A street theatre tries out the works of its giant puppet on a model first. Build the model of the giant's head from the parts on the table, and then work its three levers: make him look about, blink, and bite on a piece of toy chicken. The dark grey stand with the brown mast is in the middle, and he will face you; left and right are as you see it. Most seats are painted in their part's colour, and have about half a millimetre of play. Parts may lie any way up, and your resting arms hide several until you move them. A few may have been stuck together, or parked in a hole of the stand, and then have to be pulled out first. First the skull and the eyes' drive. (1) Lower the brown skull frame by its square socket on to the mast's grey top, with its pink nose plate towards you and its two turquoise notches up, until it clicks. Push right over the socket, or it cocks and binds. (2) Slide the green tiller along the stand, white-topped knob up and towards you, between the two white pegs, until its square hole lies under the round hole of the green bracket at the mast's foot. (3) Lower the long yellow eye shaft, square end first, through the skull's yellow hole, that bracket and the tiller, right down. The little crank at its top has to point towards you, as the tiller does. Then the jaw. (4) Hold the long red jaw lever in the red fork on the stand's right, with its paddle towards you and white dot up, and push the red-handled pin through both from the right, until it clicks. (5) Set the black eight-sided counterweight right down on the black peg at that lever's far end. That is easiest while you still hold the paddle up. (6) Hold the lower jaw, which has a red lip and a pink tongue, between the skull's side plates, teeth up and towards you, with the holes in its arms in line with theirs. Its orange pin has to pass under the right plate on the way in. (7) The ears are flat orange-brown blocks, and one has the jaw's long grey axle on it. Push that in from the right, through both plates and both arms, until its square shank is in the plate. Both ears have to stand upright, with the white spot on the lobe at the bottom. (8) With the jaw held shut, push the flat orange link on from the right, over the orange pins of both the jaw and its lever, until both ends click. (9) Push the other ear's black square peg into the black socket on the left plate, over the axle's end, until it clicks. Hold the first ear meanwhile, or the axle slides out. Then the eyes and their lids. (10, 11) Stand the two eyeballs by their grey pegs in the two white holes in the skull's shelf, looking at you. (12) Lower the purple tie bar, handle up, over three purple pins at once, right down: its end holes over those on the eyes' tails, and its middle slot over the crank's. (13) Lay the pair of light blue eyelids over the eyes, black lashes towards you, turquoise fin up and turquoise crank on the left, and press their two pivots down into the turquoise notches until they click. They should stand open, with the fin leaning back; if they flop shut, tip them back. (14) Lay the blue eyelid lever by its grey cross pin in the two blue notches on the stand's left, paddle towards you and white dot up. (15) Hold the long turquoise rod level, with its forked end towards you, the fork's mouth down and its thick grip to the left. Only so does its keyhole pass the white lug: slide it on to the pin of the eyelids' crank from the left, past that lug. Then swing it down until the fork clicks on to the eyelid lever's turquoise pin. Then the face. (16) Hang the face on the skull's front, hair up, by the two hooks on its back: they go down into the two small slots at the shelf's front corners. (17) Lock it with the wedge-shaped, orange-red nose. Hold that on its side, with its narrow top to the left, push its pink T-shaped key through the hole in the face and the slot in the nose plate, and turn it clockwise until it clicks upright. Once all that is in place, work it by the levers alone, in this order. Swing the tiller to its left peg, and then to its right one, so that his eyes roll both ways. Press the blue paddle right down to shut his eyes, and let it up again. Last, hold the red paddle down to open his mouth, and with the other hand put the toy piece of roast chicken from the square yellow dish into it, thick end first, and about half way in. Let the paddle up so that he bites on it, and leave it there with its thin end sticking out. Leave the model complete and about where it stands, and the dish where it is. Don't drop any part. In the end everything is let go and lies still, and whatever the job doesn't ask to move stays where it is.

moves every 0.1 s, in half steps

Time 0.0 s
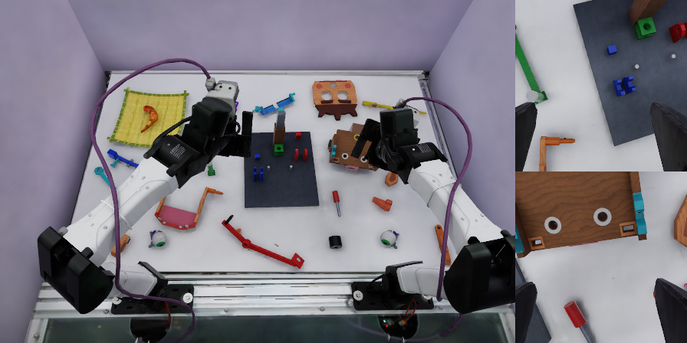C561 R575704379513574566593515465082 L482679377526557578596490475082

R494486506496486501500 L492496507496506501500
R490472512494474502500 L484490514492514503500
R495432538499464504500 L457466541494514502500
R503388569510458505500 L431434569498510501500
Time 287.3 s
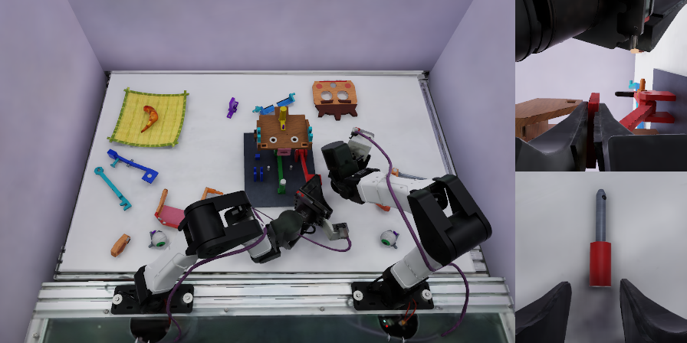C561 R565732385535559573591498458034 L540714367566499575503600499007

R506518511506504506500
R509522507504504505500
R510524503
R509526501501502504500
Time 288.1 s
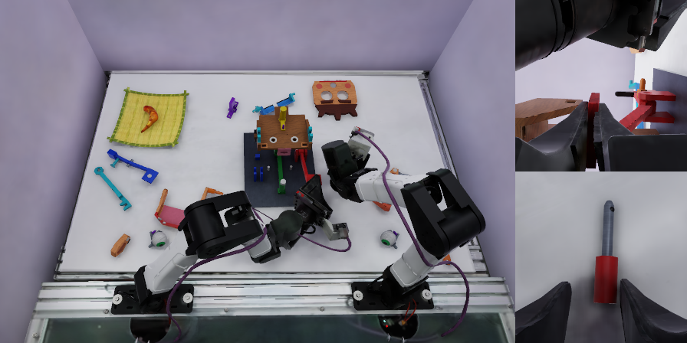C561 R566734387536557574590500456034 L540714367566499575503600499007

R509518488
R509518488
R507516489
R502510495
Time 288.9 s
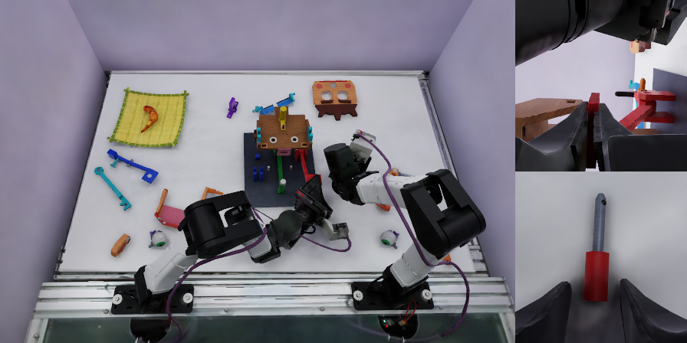C561 R567736386536558573590501456034 L540714367566499575503600499007

hold
hold
R499502498499502498466
R501502497499502498466
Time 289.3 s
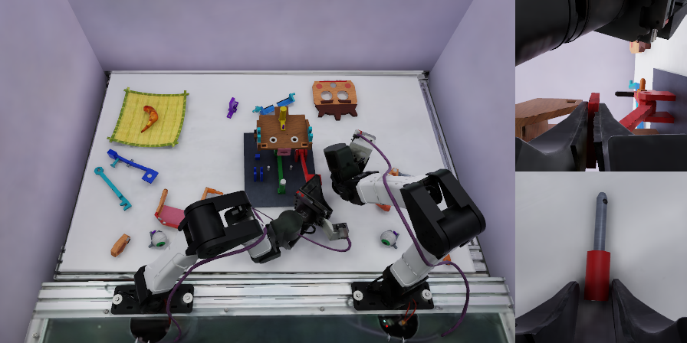C561 R567736386535558573590501456019 L540714367566499575503600499007

R501502497499502498478
R501500497499502498484
R501500497499500498484
R502500499499502498484
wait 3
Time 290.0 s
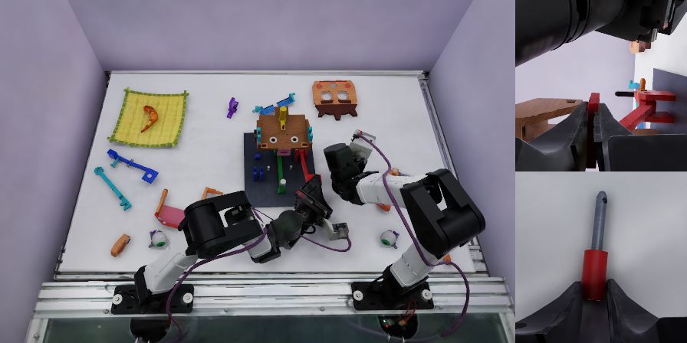C561 R567736386536558573590500456016 L540714367566499575503600499007

hold
hold
hold
hold
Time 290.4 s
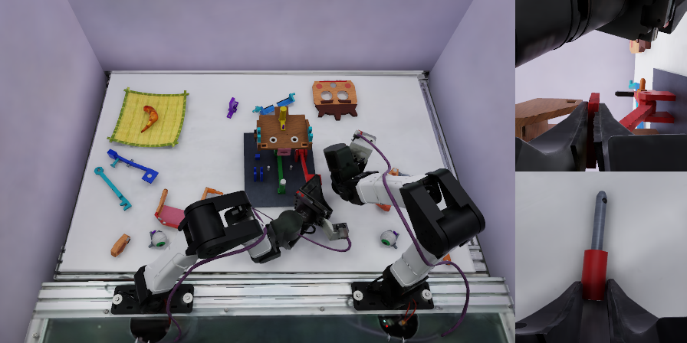C561 R567736386536558573589500455016 L540714367566499575503600499007

hold
R499484492493496498490
R502470487488494496490
R497456492485488493490
R491444503483482493490
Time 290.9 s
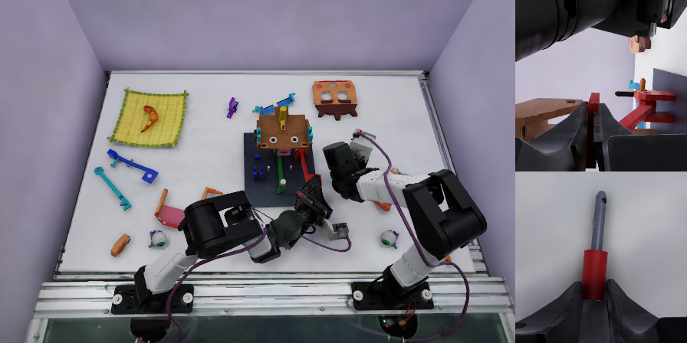C561 R568735384538562569590493456016 L540714367566499575503600499007

R480436528483474495490
R476438545482470496490
R481446547477466495490
R484458544472464493490
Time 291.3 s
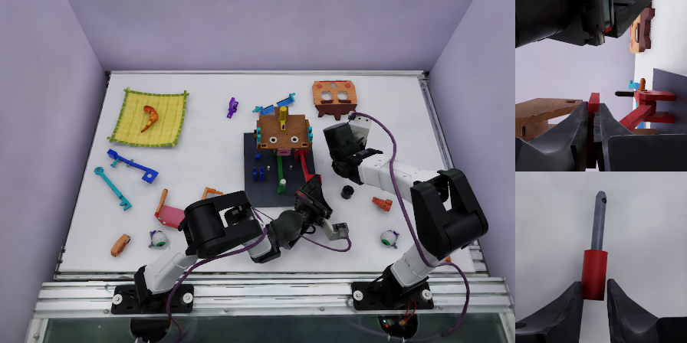C561 R566726391533566567593488466016 L540714367566499575503600499007

R485474529462456488490
R486480520453448487490
R487464524445434490490
R490448531440422492490
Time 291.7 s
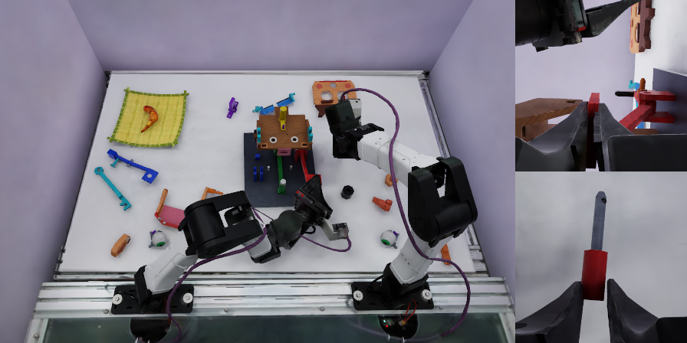C561 R565724395527576559596478484016 L540714367566499575503600499007

R498422541440410498490
R502410540439402503490
R508404523445394511490
R512404504449390518490
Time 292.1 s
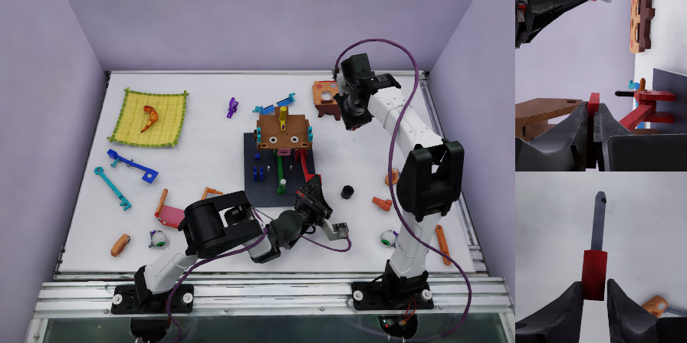C561 R566709408509589545594478524016 L540714367566499575503600499007

R509406495465386525490
R503402497482386532490
R484440502498384541490
R465476508509382548490
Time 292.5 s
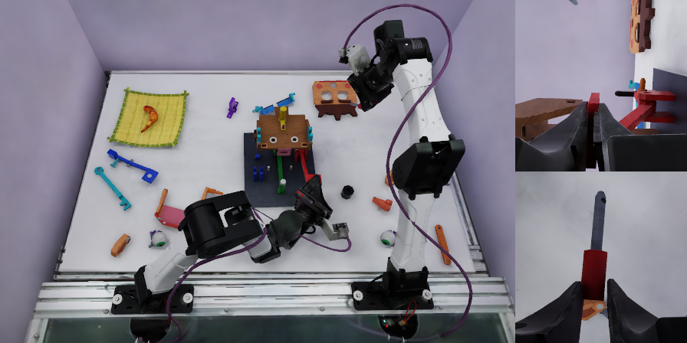C561 R572695413479592533572492569016 L540714367566499575503600499007

R439542496511382555490
R420582497514386563490
R410608479519398570490
R408606476527410575490
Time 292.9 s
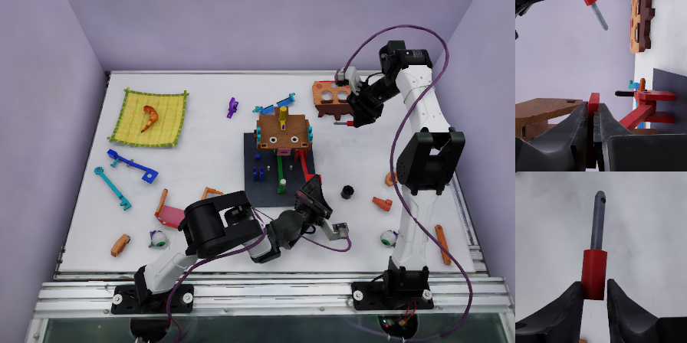C561 R567712408448585508533512594016 L540714367566499575503600499007

R418588474533430575490
R429552479538448571490
R438522486543462565490
R444506486541472562490
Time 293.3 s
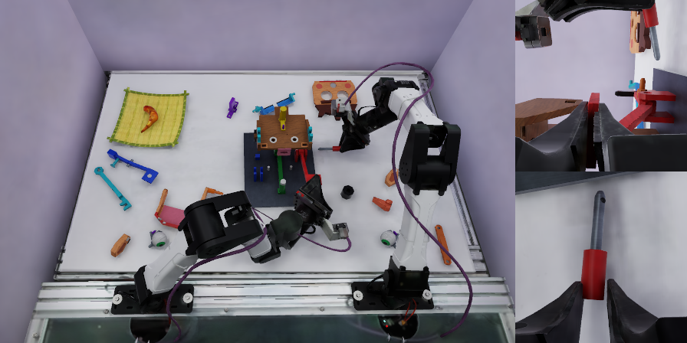C561 R560730400427569494507515599016 L540714367566499575503600499007

R453492487539480554490
R460480489534486547490
R469462503531492538490
R472450512529496532490
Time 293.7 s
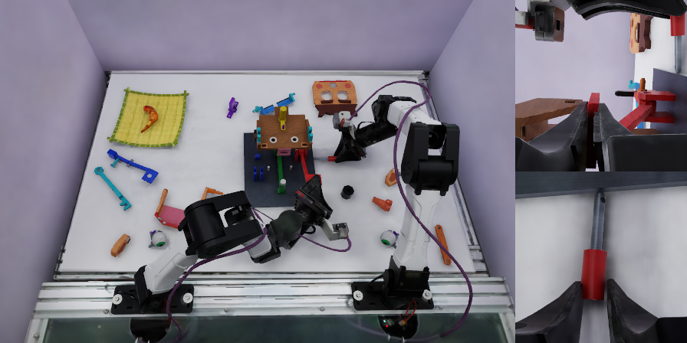C561 R558736396420560493499511599016 L540714367566499575503600499007

R471444515525498527490
R472442512522498526490
R472442512521498524490
R472442512520498525490
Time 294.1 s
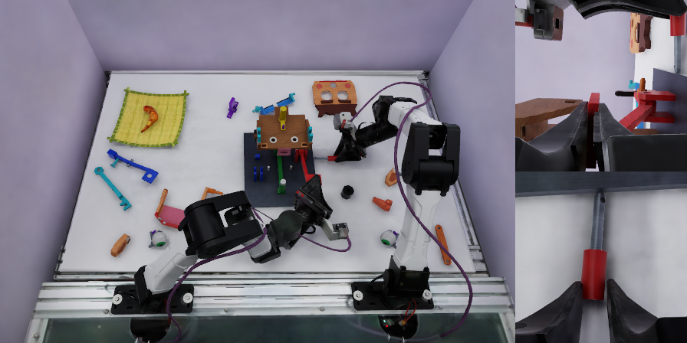C561 R558736396420559494498508600016 L540714367566499575503600499007

R472444512517500524490
R474450509513500523490
R480470505507502519490
R487490500500502511490
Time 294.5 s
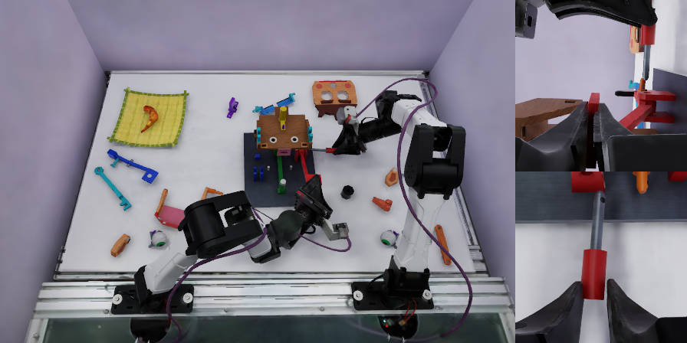C561 R555728398414551499498498600016 L540714367566499575503600499007

R494506496496502506490
R499508498
R501510497
R501510497
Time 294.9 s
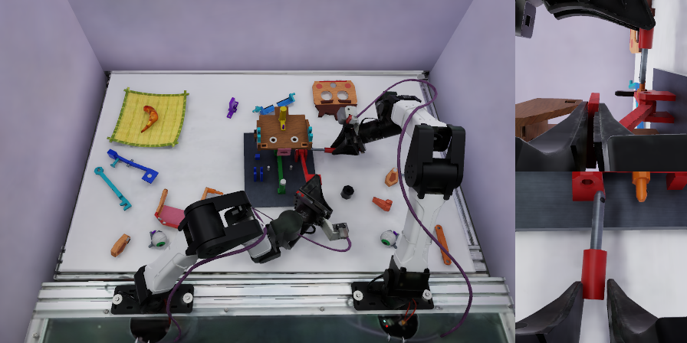C561 R554728398413549499498498600016 L540714367566499575503600499007

R501510497
R503510497
R504508499
R503508497
R501508497
R501508497
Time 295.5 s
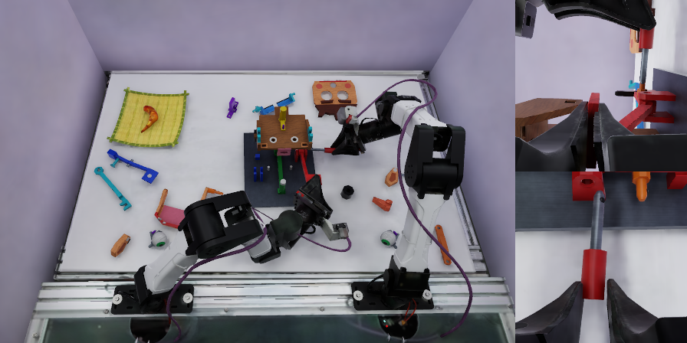C561 R554728398413549499498499600016 L540714367566499575503600499007

R502508499
R504508499
R504508499
R502508499
R502506499
R502506499
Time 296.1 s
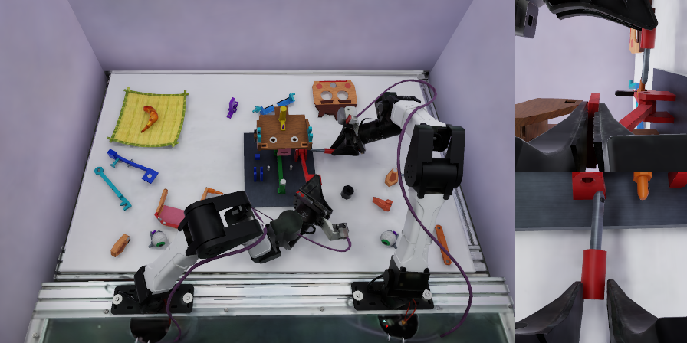C561 R554728398413549499498500600016 L540714367566499575503600499007

hold
hold
hold
hold
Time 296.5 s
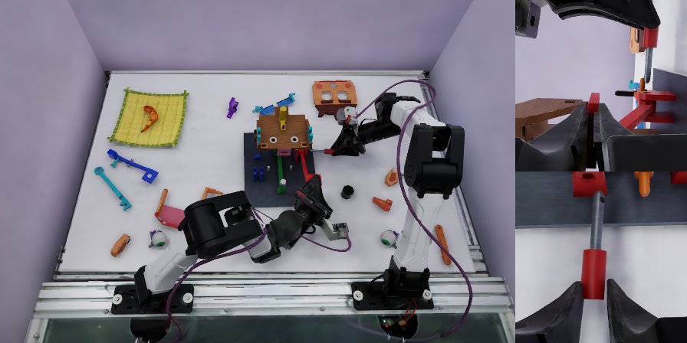C561 R554729398413550499498500600016 L540714367566499575503600499007

hold
R499500496499498496490
R500504494499498492490
R500502494500498494490
R501500496
R498498494
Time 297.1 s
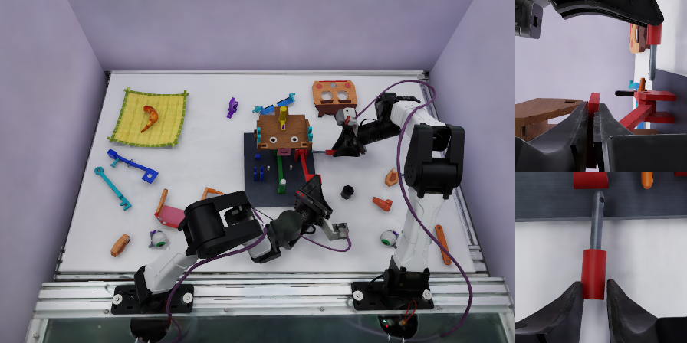C561 R555730397415552498498500600016 L540714367566499575503600499007

R496496495
R496496495
R496496495
R496496495
R497494497
R497494499
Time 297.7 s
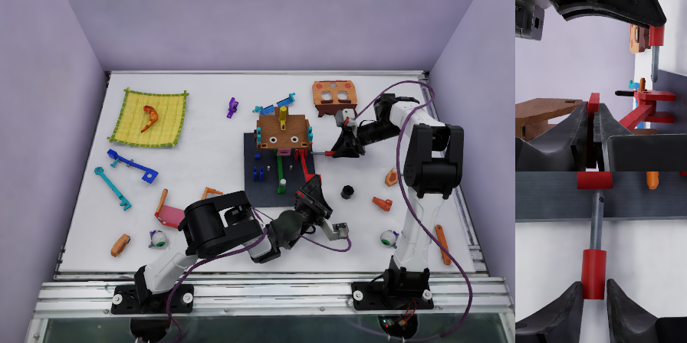C561 R555730397415553497498501600016 L540714367566499575503600499007

R500492500
R501492502
R501492502
R501492502
R501492502
R501492502
R501492502
R501494502
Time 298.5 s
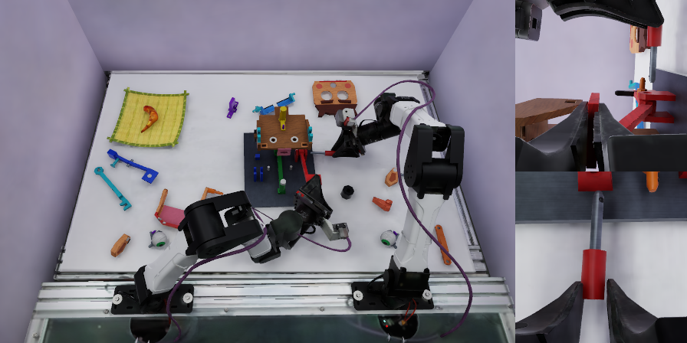C561 R555730397415553498498501600016 L540714367566499575503600499006

hold
hold
hold
L502500499
L502500499500498500495
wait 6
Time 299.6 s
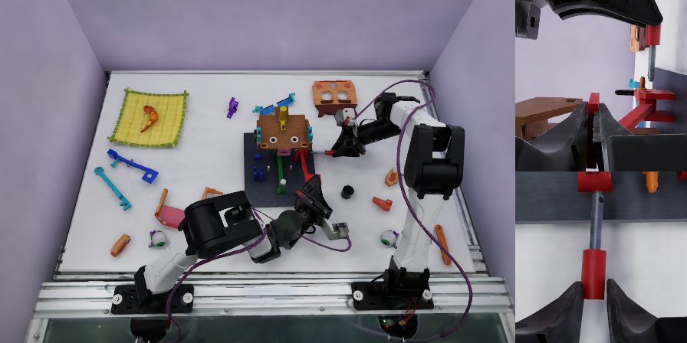C561 R555729397415553498498500600016 L540714367565499576503600499006

hold
hold
hold
hold
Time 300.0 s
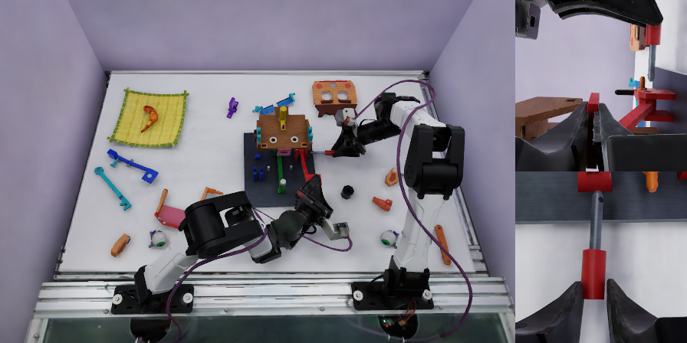C561 R555729397415553498498501600016 L540714367565499576503600499006

hold
R498500501
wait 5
R494498502
R491494503
R484494504
R480496505
R479496506
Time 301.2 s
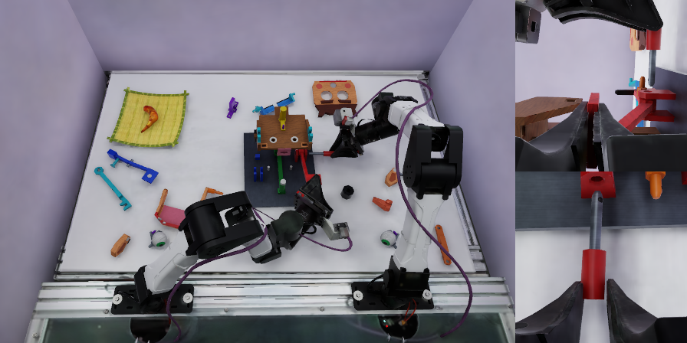C561 R553729396415553497498503600016 L540714367565499576503600499006

R479494507
R481494507
R482494502
R484494502
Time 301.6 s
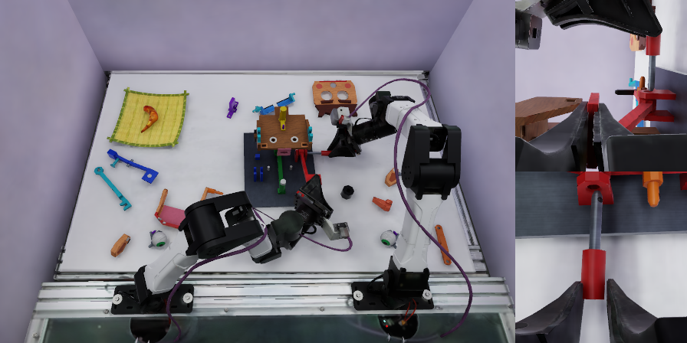C561 R552729396416553497499504600016 L540714367565499576503600499006

R483494500505498502490
R483496500506498504490
R483496500506498504490
R483496500506496504490
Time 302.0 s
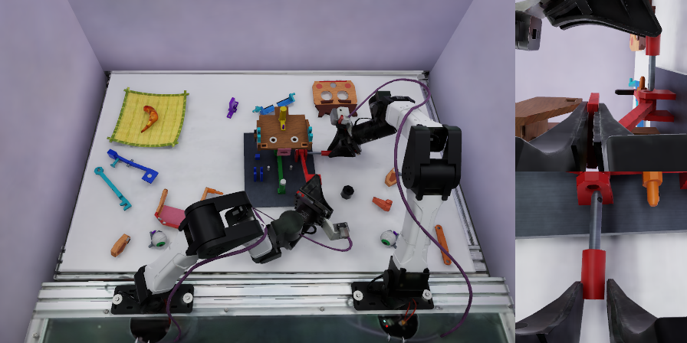C561 R552729396416554497499504600016 L540714367565499576503600499006

R483496500506496504490
R485496499504496505490
R500500500500500500490
hold
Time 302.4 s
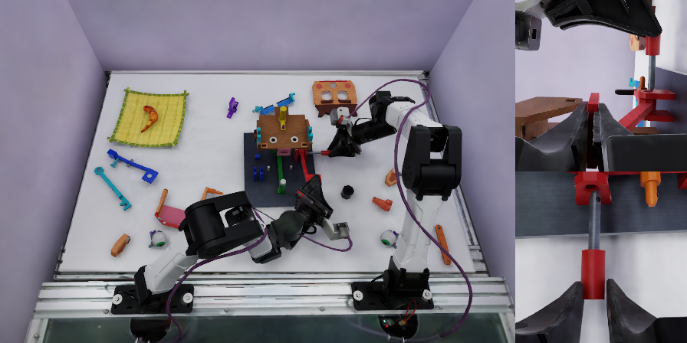C561 R551729397416554498499503600015 L540714367565499576503600499006

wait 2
R505498496501498502490
R511496494
R509496497
R515494499503496503490
R520494501502496506490
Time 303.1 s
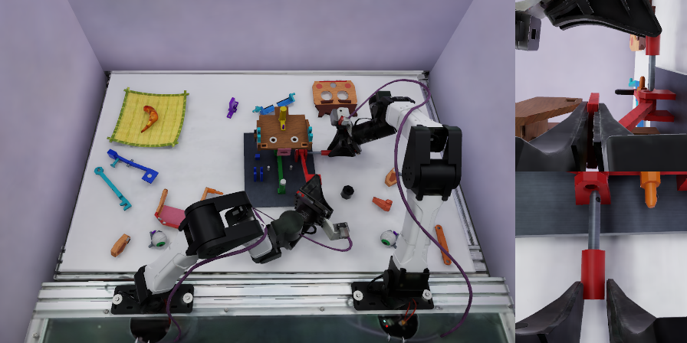C561 R552729397416554498498501600015 L540714367565499576503600499006

R519492500
R520492501
R518498502
R518500504
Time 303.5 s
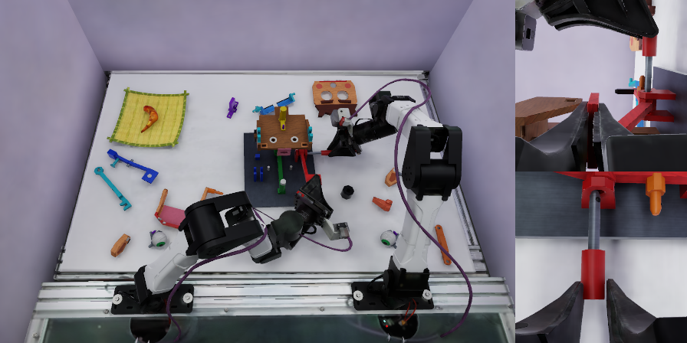C561 R551728396415553497495499600015 L540714367565499576503600499006

R518500504
R518502504
R517504505
R513508502
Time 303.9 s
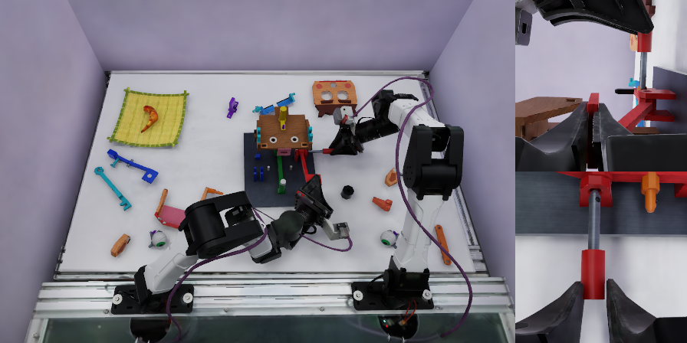C561 R553727397415552497496499600015 L540714367565499576503600499006

R508512499
R504508499
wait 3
R503502501
R507502502
R507502502
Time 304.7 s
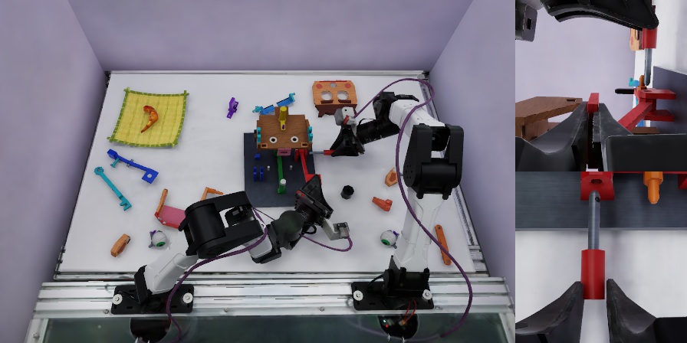C561 R554728397414552496496501600015 L540714367564499576503600499006

R504502501
R504502501
hold
hold
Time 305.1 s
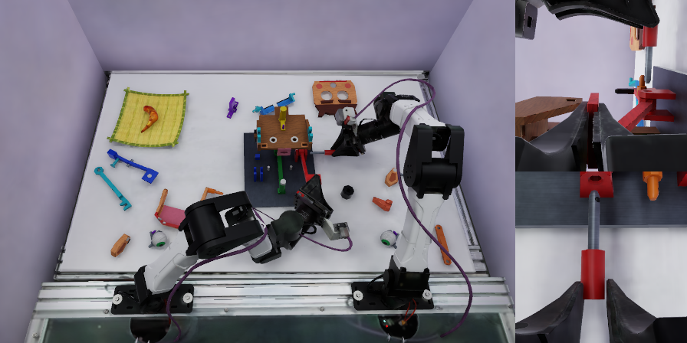C561 R554728397414552497496501600015 L540714367564499576503600499006

R496502501500502500490
R491500503
R484500504
R482500502
R479500501
